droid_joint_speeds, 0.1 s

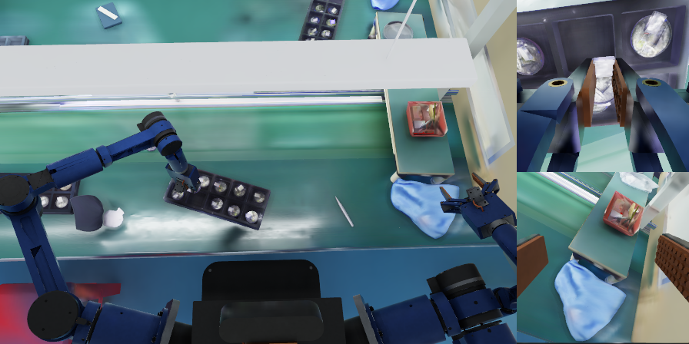R joints 85 -89 -152 76 116 -35, 324 -506 358, 80 3 -60, 30 -89 35, 75. L joints 1 49 -85 82 -74 -32, 428 232 80, 1 0 -100, 42 91 0, 12. Camera -14 21 1295, 38 -1 -93, -2 -100 0

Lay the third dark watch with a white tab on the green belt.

[0.00, 0.00, 0.00, 0.00, 0.00, 0.00, 0.00, 0.06, 0.25, 0.90, -0.19, -0.07, 0.36, 1.00]
